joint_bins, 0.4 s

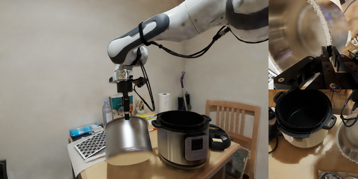R joints 2 36 12 -73 3 98 -50, 658 161 299, -22 12 -97, -86 44 25, 13. Camera 150 453 515, 82 -55 -15, -57 -82 -6

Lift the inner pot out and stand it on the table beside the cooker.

129 118 129 102 130 144 129 1
